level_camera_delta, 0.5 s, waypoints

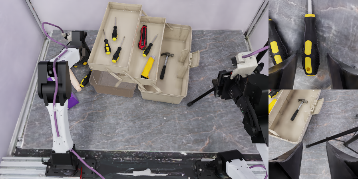R 281 656 411, -15 34 93, 99 0 16, 46. L -296 939 727, -23 76 60, 87 -11 48, 52. Camera 962, -2 87 50, 100 3 0

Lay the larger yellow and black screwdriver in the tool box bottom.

R500500500500500500499 L500500500500500500458
